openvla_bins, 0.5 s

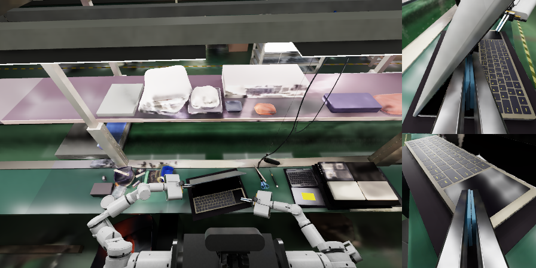R 284 446 1207, -83 3 56, 37 -72 59, 0. L -51 337 1155, 89 9 44, 23 74 -63, 0. Camera 1251, -3 -64 -77

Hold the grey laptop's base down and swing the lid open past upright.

128 128 128 128 128 128 0 125 107 130 127 119 116 0
